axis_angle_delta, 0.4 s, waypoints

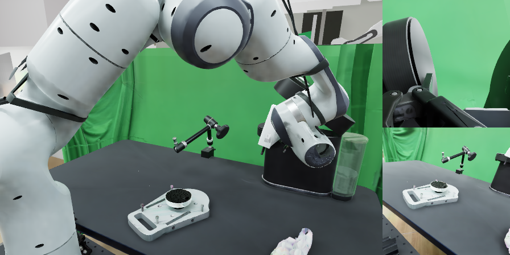R 755 -251 286, 90 43 2, 9 -24 97, 84. Camera -171 -431 505, 81 51 -28, 54 -84 0

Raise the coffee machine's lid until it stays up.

position: -0.1 -0.1 0.0; rotation: -0.78 -0.30 -0.55 0.2; gripper: 8.4
